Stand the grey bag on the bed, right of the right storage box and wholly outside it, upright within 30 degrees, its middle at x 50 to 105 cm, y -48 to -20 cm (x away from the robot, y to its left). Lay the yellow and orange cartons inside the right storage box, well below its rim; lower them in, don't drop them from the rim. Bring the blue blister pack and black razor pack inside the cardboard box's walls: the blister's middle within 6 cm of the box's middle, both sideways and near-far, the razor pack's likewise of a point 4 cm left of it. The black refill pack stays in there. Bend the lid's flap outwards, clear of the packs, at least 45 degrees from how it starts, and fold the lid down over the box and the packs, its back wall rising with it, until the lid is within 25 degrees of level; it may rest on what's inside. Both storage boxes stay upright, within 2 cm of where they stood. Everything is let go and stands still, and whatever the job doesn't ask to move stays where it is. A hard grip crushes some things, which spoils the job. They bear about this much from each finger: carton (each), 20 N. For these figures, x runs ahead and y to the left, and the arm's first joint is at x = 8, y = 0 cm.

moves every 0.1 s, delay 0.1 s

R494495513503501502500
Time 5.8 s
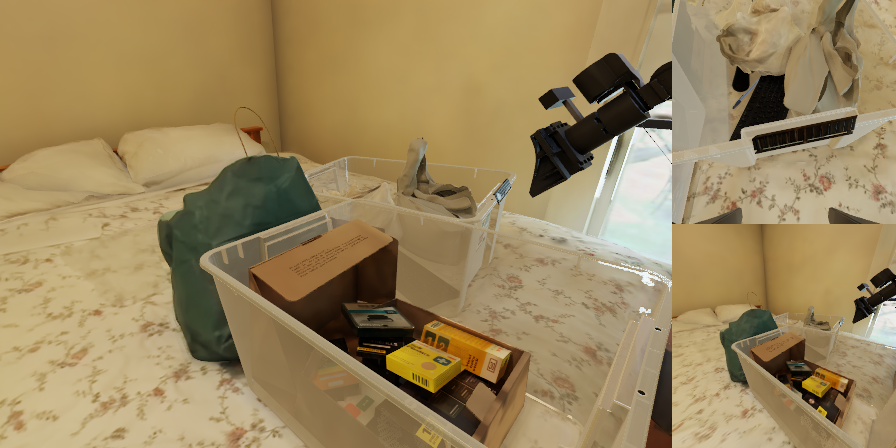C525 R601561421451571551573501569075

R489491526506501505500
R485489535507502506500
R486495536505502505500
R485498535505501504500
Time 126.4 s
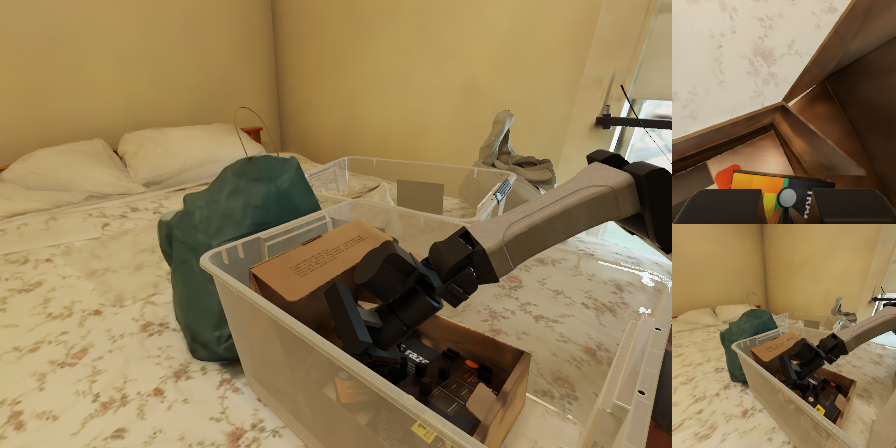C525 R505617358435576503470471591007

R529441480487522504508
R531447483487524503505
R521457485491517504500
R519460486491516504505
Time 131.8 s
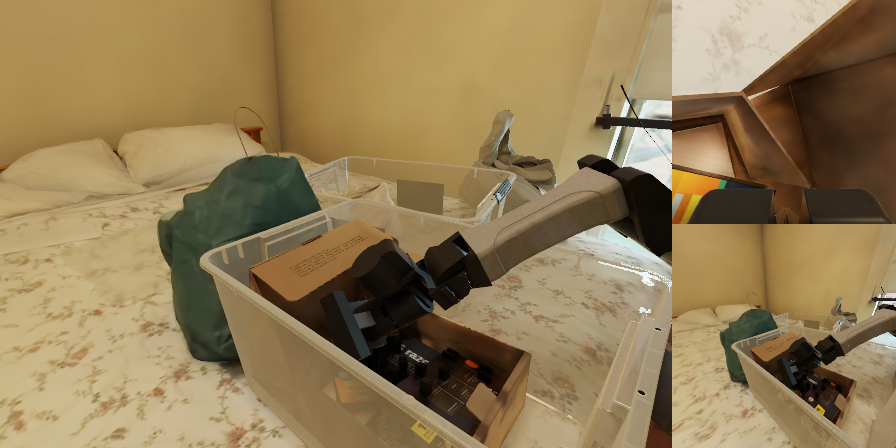C525 R498614371427567518461439569000

R498519505500498498500
R499520505500498497500
R500520505500498496500
R500518505500498497500
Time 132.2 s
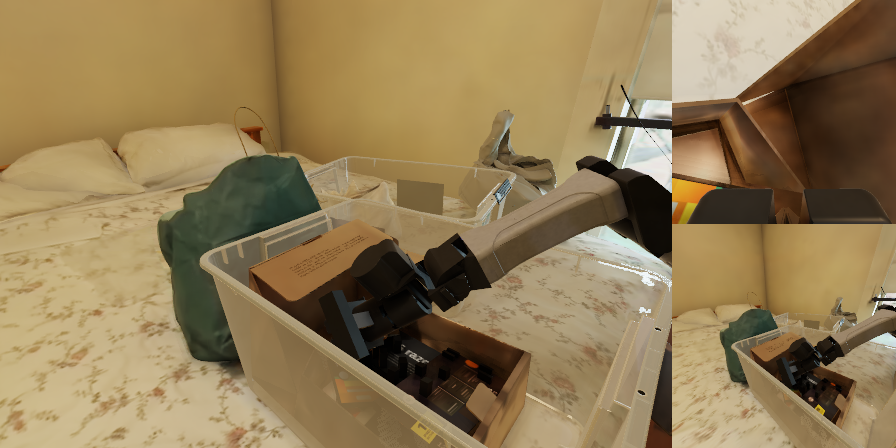C525 R497614371426565517462439569000

R499515505500498497500
R499513505
R499513505
R499511505
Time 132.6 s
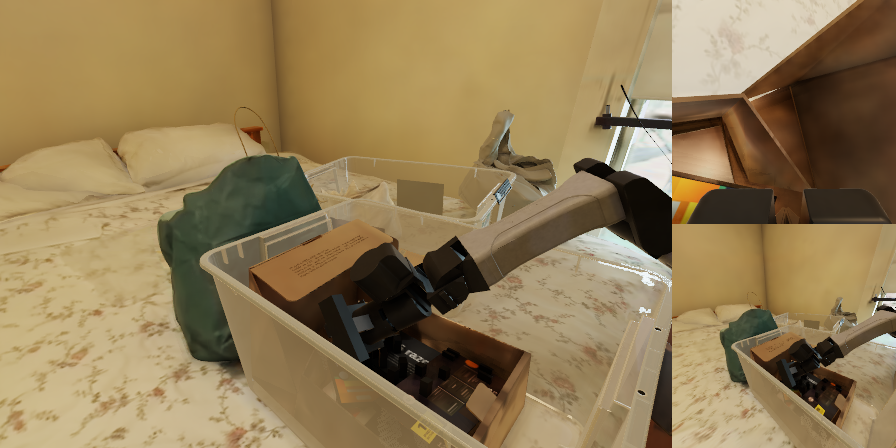C525 R497617371427567517460439569000

R498504503
R497497501
R496494499
R497496498
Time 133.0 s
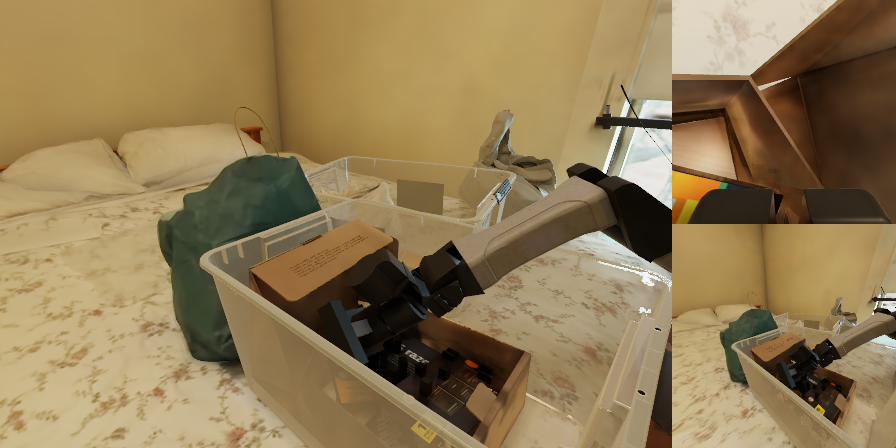C525 R497619372428568516459440568000

R500499499
hold
R501501499
R501502499
hold
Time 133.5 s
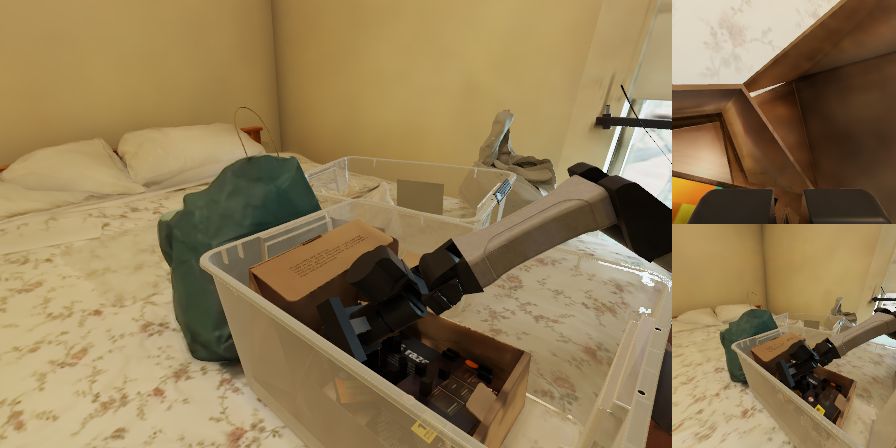C525 R496618372428567516459440568000

hold
R502502492500497500500
R503502486500493500500
R504503482500489499500
R506504478500485497500
R504497476500480496500
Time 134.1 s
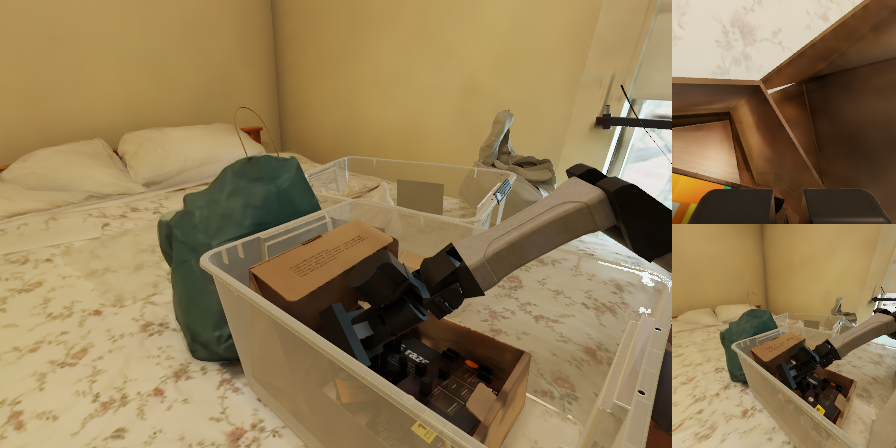C525 R497621371428568513455440566000

R503493474500475494500
R503492473500472493500
R500487473499471495500
R496482473497470499500
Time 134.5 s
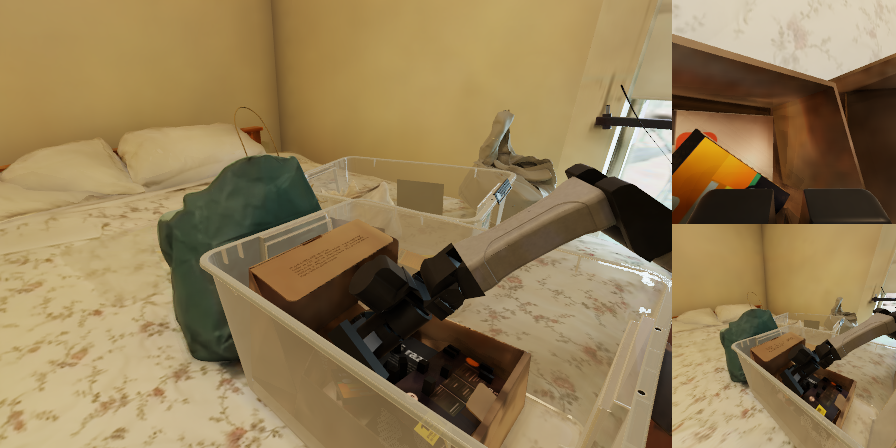C525 R499624367434575500437445554000

R495484470495469501500
R496485467494468502500
R497486465494468502500
R499483466494474502500
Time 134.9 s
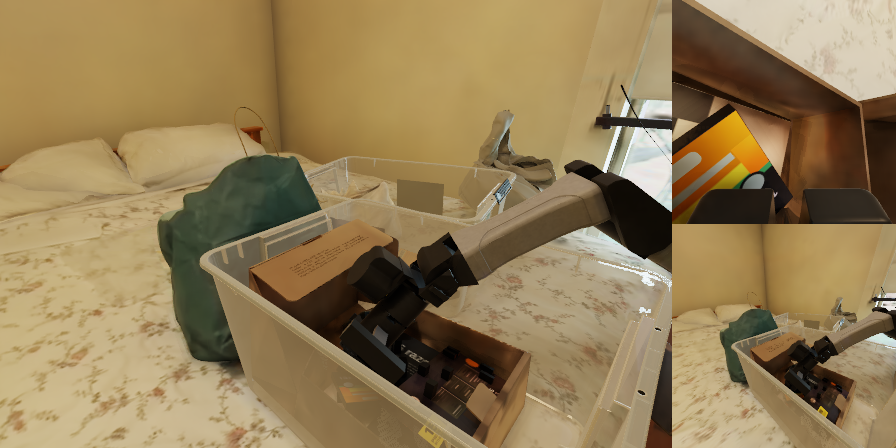C525 R499623364439577483423448538000

R500482469495481503500
R499470475495488502500
R499456480496492502500
R500452481493500503506
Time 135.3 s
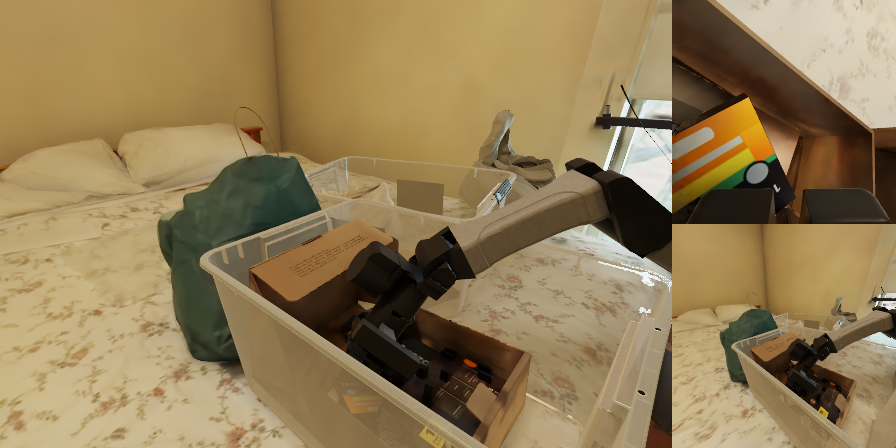C525 R500622360444578472417450527000

R501451481491508505506
R507454481489515504507
R513461481488520502506
R517470486488523500506
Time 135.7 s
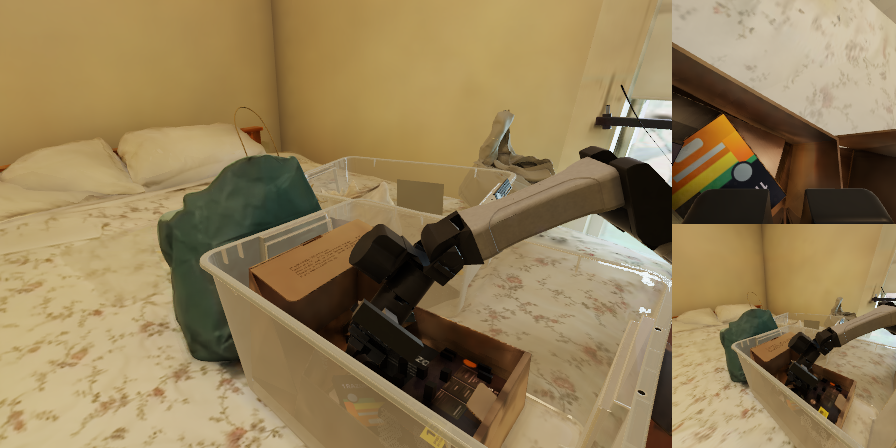C525 R501613357441575471421451536003

R520477493488526498500
R521480496489528497505
R520478497489529498500
R519475495490529499500
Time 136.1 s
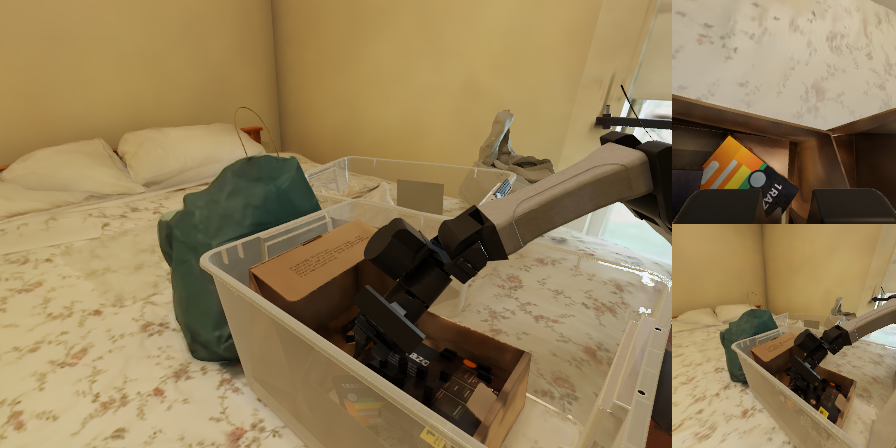C525 R506610354437575477430459558007

R519473495489528500500
R518473496489528501500
R519474496490529501500
R519476496490529500506
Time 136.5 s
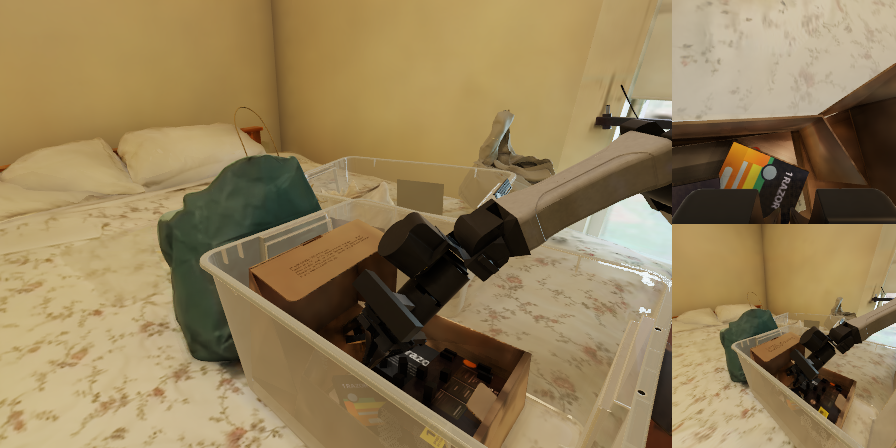C525 R511607352435575486446467577008

R520476495490529500506
R521477496489529500505
R521477497489529500500
R521478497489529500500
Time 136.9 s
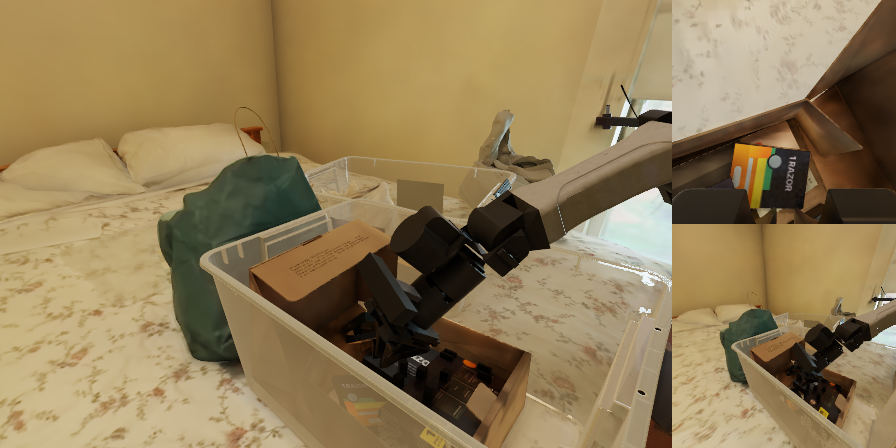C525 R516604351435576496467476591015

R521478496490529501500
R520478496490529501505
R520478496490528501505
R520476496490528502506
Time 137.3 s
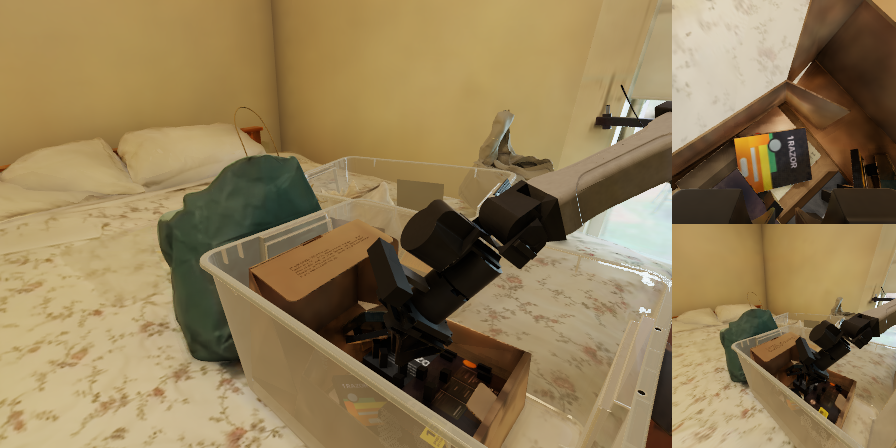C525 R521602350438578505489485598017

R520473496490528502500
R524469495492526503509
R524468494493522504507
R523468494495519504500
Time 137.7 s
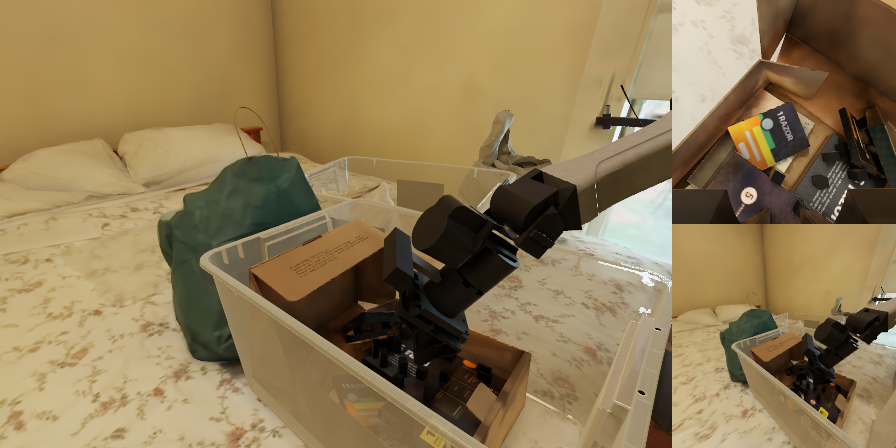C525 R528599349445582515516493599029

R518475497497513504500
R515481498498512503506
R517485499498510502506
R517485499498509501500
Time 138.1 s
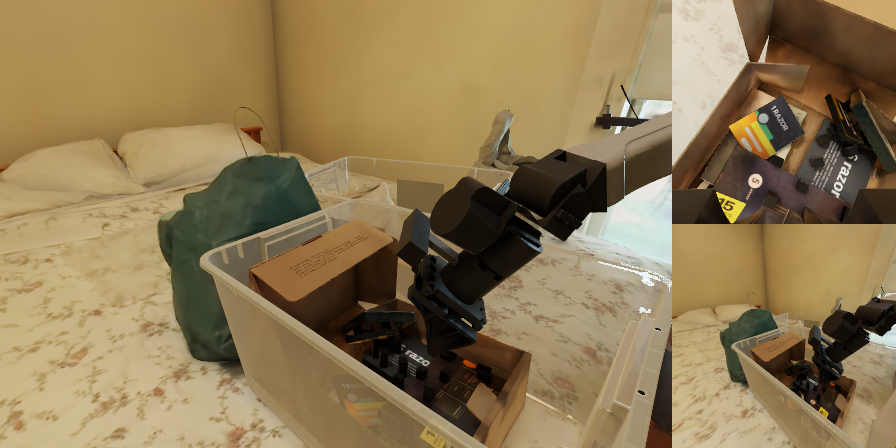C525 R532593348446582518527497596033

R515482498499508502500
R513482498499508503500
R512482498499507503500
R513482498499507503500
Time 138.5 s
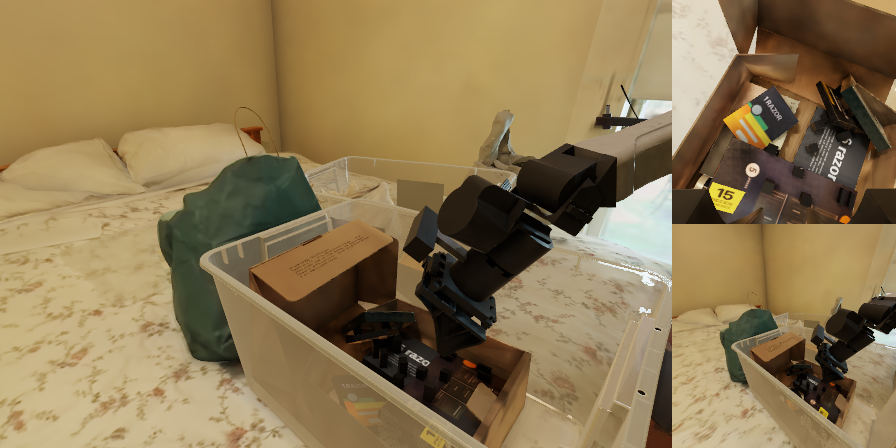C525 R536592347449584521534497594037

R513483499499507503500
R511485499500505503500
R509487499500503503500
R508489500500502502500
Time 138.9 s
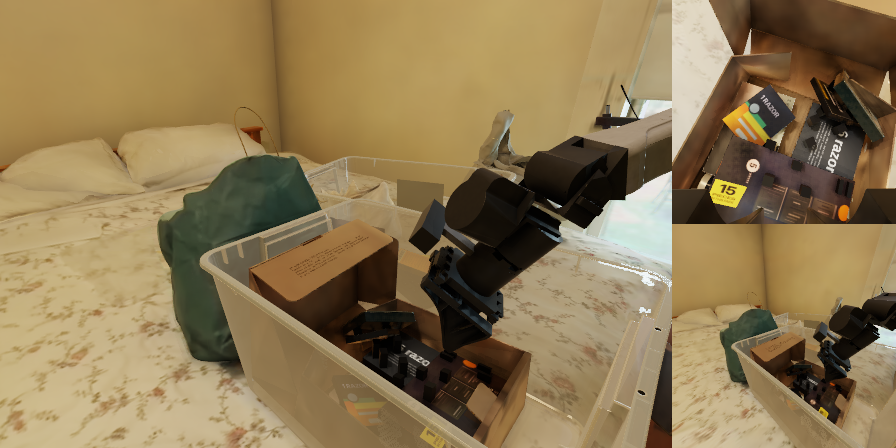C525 R538590347450584522539499592037

R508490500
R507490500
R507490500
R505490499
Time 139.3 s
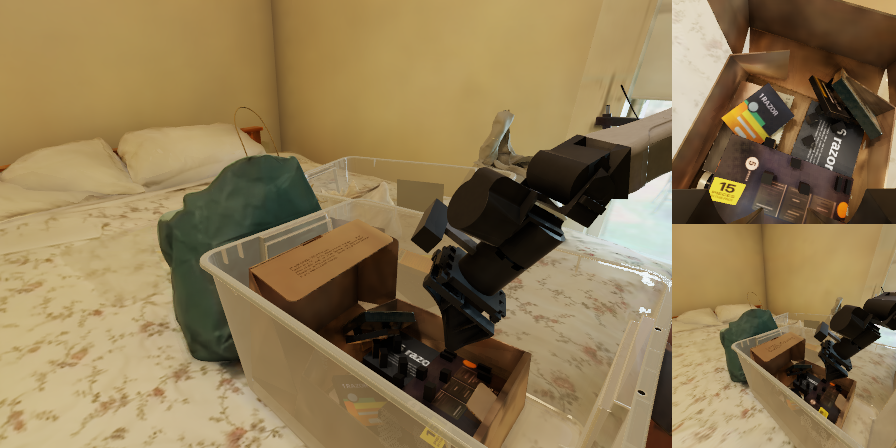C525 R538590347450584522539499592037

R503494499
R501498500
R501502501
R501503501
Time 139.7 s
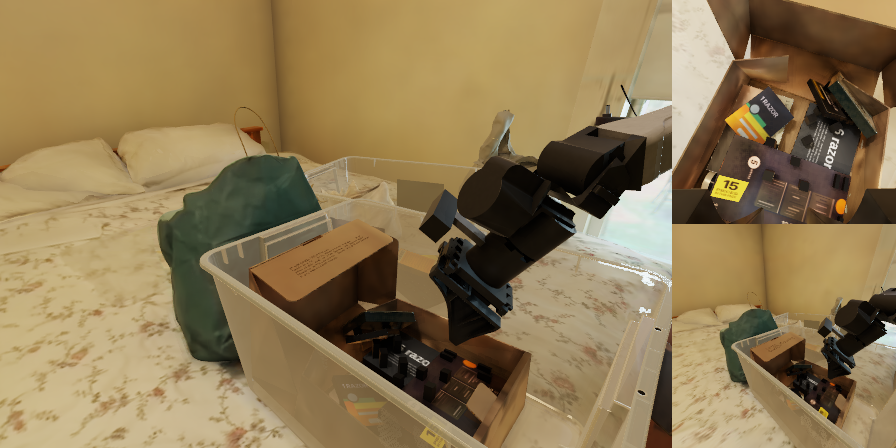C525 R539587347448582523540500592037

R501503501
hold
hold
hold
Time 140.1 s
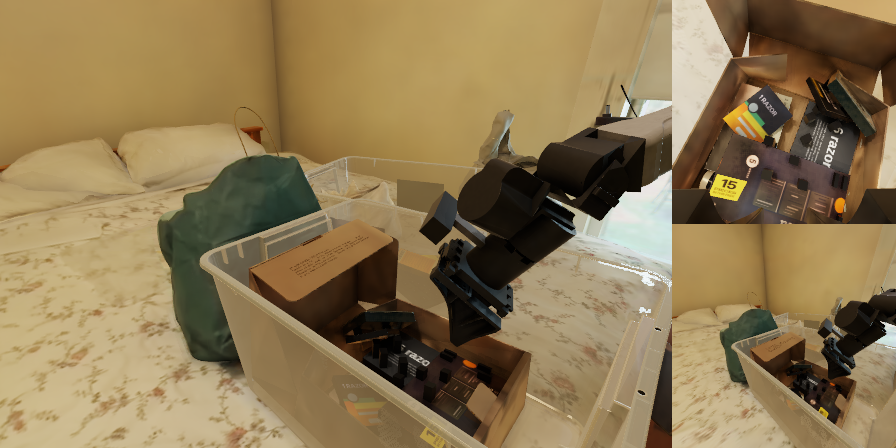C525 R540587347449583523540499592037

R497507513505495500500
R494514525510489500500
R495519535515484498500
R496519544517482497500
R495518546518481497500
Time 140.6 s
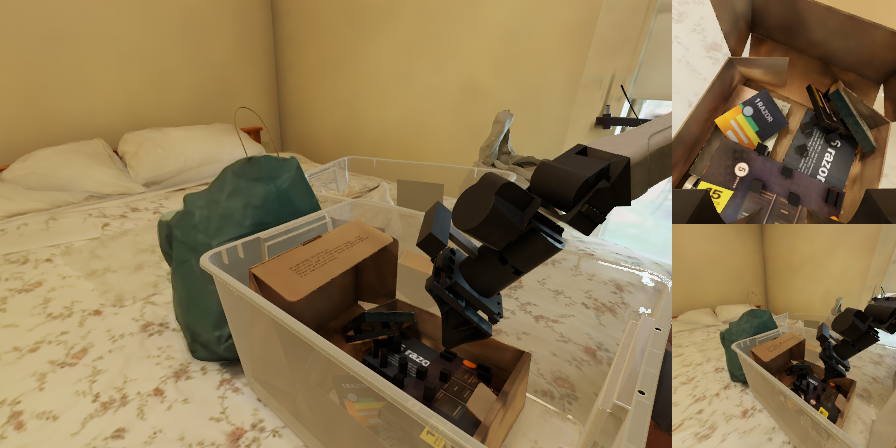C525 R538593352445580524531493595037

R495518544518480497500
R495518542518479497500
R495519541518478496500
R496519538517479495500
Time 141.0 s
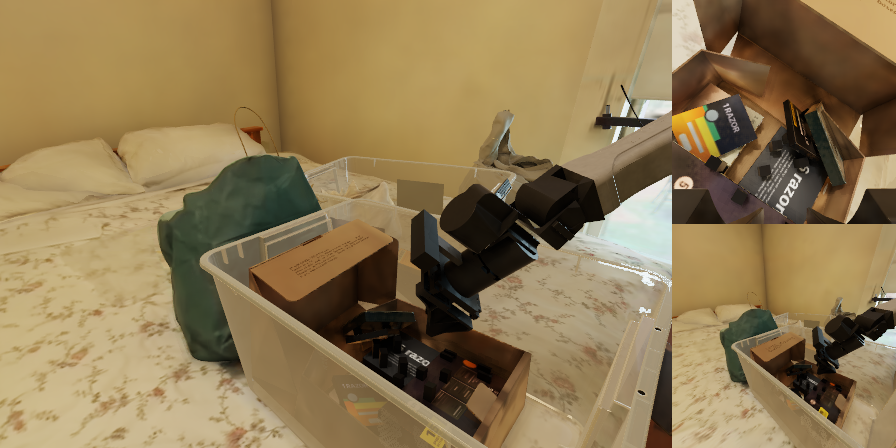C525 R536598364441576528518479596037

R497519533515481495500
R497520526513483495500
R499518516508487495500
R499519514507489495500
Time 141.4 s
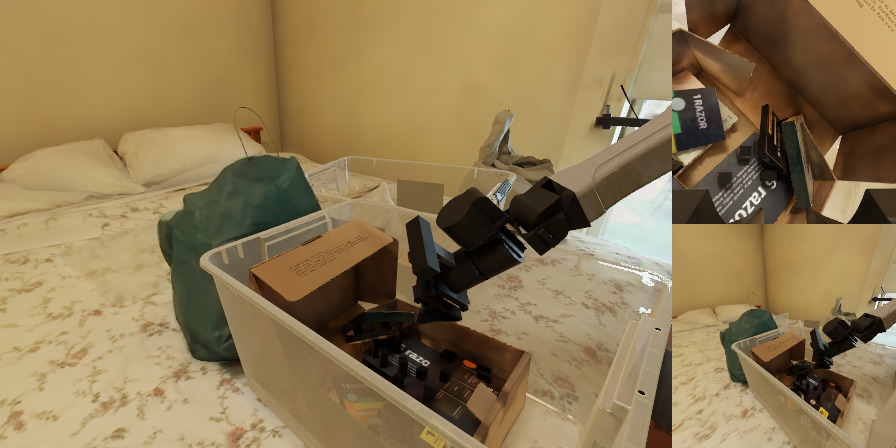C525 R534601376436571530502463593037

R498520513506490495500
R499521514505491495500
R500522513504492495500
R500522511504493495500
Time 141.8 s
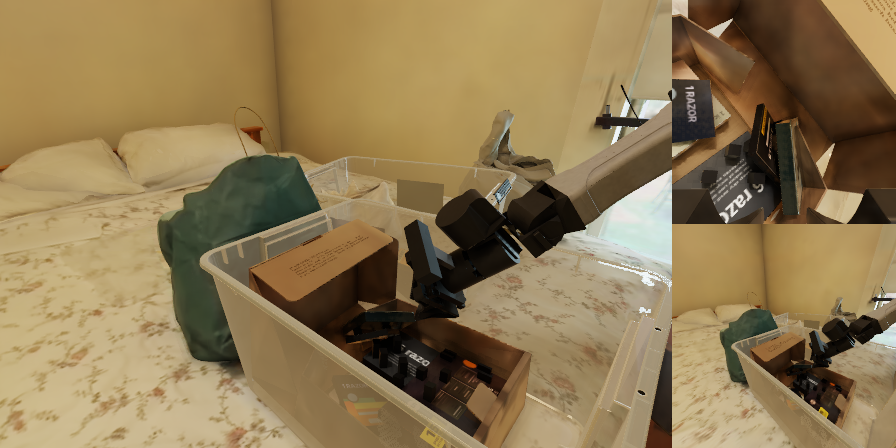C525 R533602379434569529494457590037

R499521510503493495500
R499521510503493496500
R500521510503494496500
R501520508502495495500
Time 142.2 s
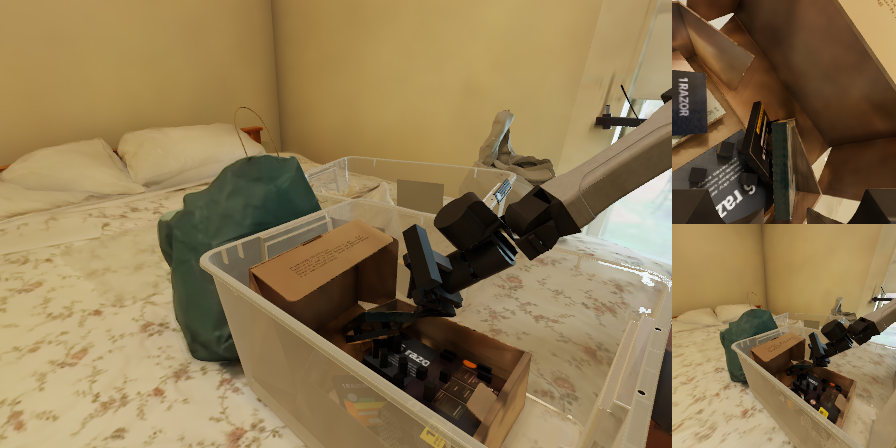C525 R532603382433568529490453588037

R501519505501496495500
R501517503500497496500
R500516503499498497500
R501516503499498497500
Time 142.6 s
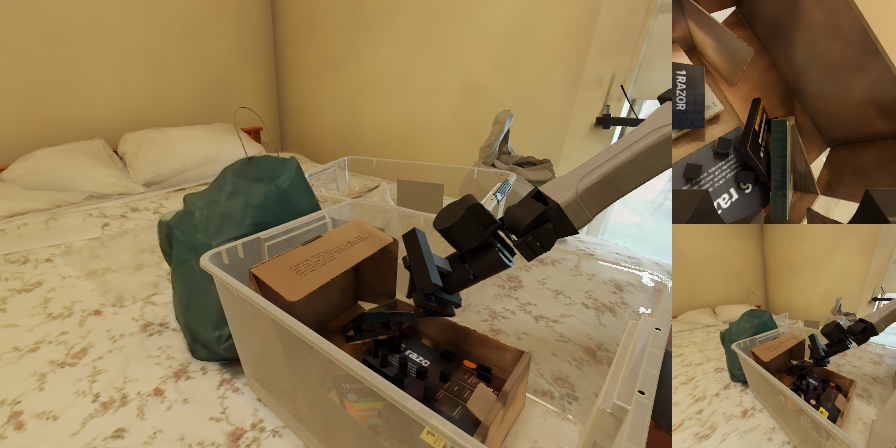C525 R533604383433569528488452587037

R501516503499498497500
R501514502500498497500
R500508501
R499503500
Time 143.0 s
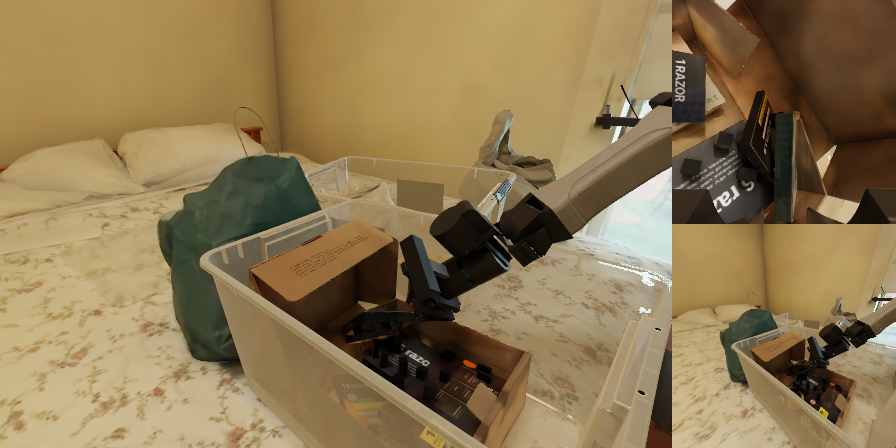C525 R533608383435571527485453587037

hold
hold
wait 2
R496504502
R493508503
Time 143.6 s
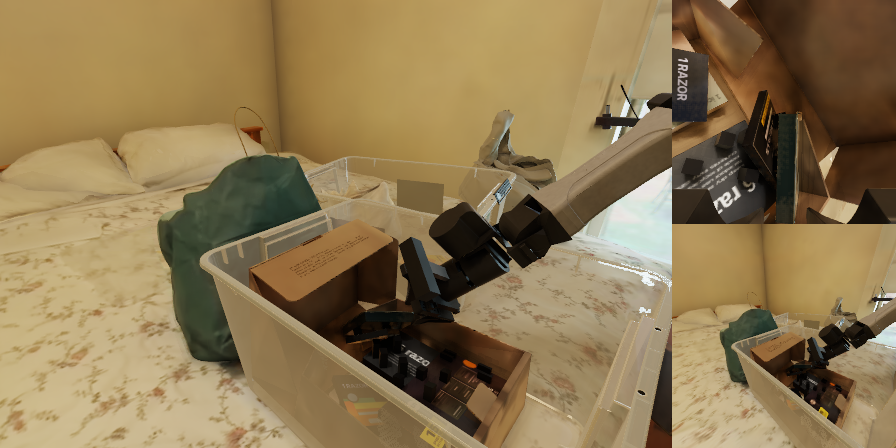C525 R533608383434571527484453587037

R493507503
R491503503
R487497503500500503500
R484495503500500504500
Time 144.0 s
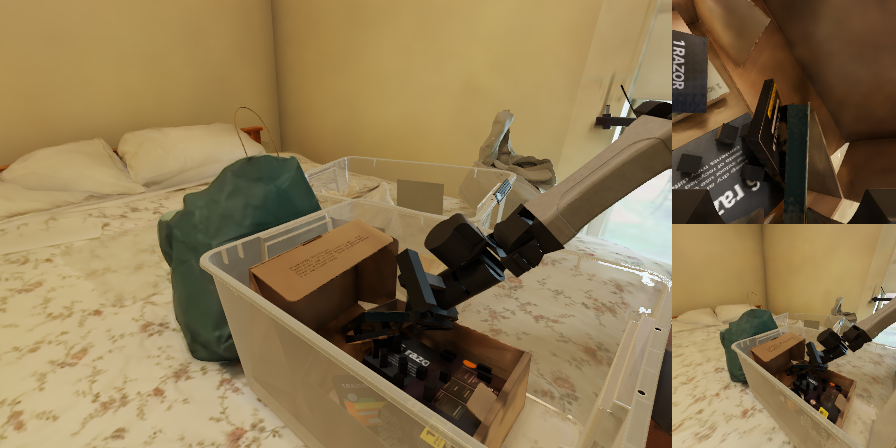C525 R533614384437573527483453587037

R484493503500500504500
R484493504500500504500
R485494504500500503500
R485495505
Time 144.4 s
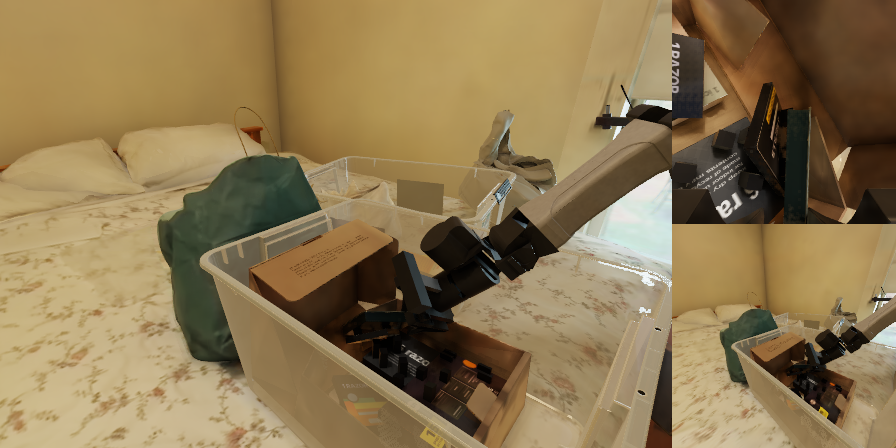C525 R531615385436572526483454587037

R486493505500501503500
R488492503500500503500
R490491503500501503500
R491490503501501503500
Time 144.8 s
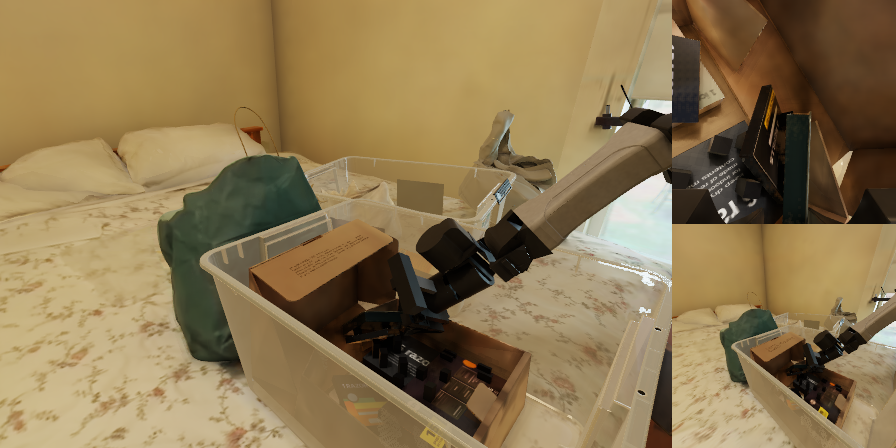C525 R530616385436572526483454587037

R491490503501501503500
R491490503501501503500
R492491502
R494493501
R497496500
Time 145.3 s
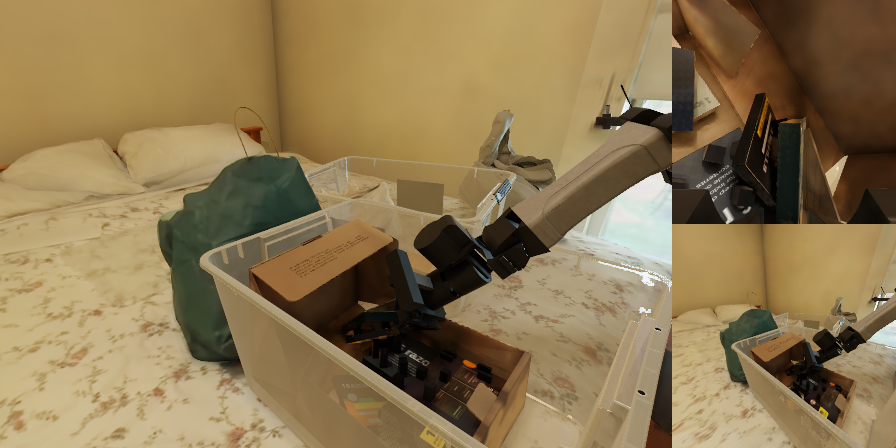C525 R528614386435571526484453587037

hold
hold
hold
R501500500500500500495
R501500501500500499495
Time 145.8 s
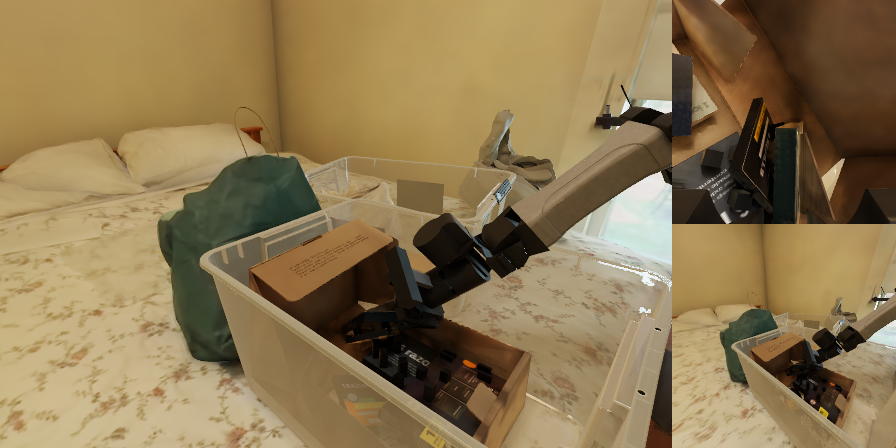C525 R527614386434570526485453587035

R501500501500500499492
R500499502500500500492
R500498503500500500492
R500498504500500500492
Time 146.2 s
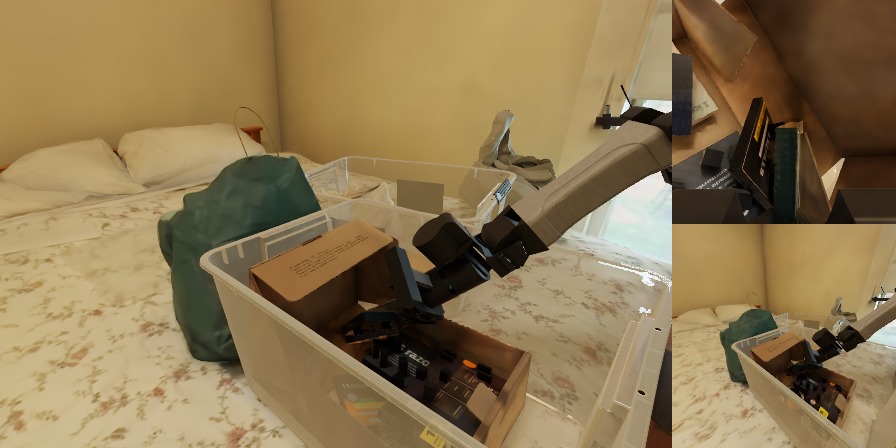C525 R528613386434571526484453587021

R500496504500500500492
R500494504500500500492
R500492504500500500495
R499489503500500500495
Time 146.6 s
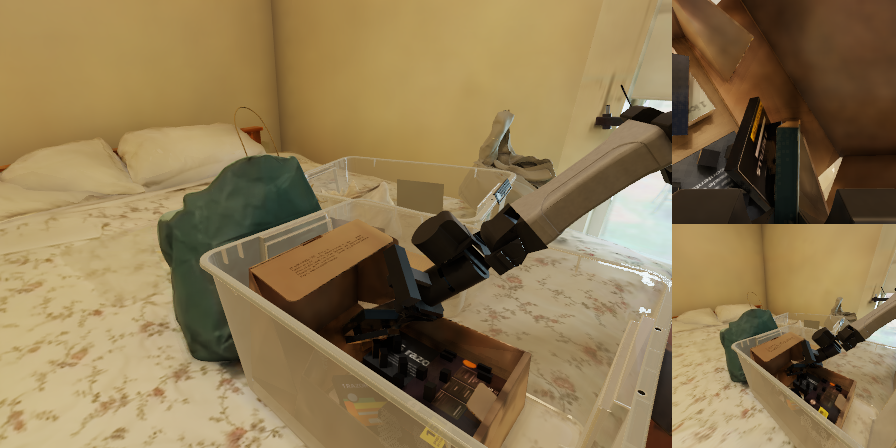C525 R527613386435571527485453587018

R499486502500499501506
R499483502
R499479501
R498474501
